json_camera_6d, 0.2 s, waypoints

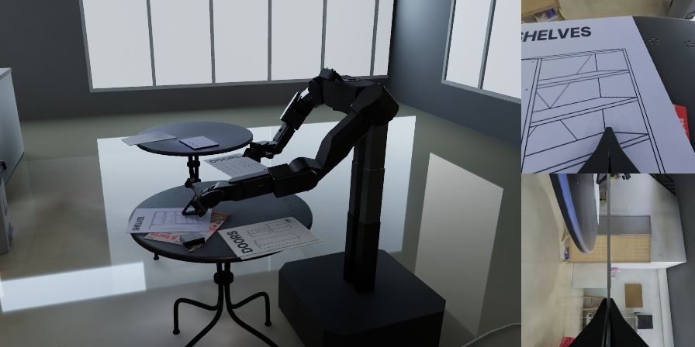R -79 -81 2356, -60 27 -75, 1 -94 -34, 2. L -286 148 1843, -83 49 29, 11 -36 93, 0. Camera 791, 0 -94 -34
{"right": {"position": [-0.079, -0.081, 2.356], "rotation": [0.798, 0.212, -0.565, 0.006, -0.939, -0.345], "gripper": 0.002}, "left": {"position": [-0.286, 0.148, 1.843], "rotation": [-0.553, -0.797, -0.241, 0.113, -0.359, 0.926], "gripper": 0.000}}

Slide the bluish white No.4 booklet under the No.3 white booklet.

{"right": {"position": [-0.079, -0.081, 2.356], "rotation": [0.795, 0.211, -0.569, 0.000, -0.938, -0.348], "gripper": 0.000}, "left": {"position": [-0.282, 0.162, 1.836], "rotation": [-0.572, -0.789, -0.223, 0.106, -0.341, 0.934], "gripper": 0.000}}
